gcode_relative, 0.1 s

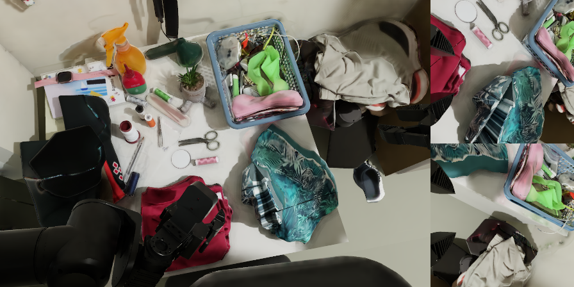R 331 -376 203, 45 21 -87, 43 -90 0, 50. L 241 29 125, 39 -45 -81, -76 -65 -1, 49. Camera 157 29 820, 30 -6 -95, -18 -98 0

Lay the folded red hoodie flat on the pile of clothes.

T1 G91 G1 X0.0 Y0.0 Z0.0 A0.0 B0.0 C0.0 S50.2
T2 G91 G1 X-1.4 Y12.7 Z-10.7 A-0.6 B-0.4 C0.2 S50.1
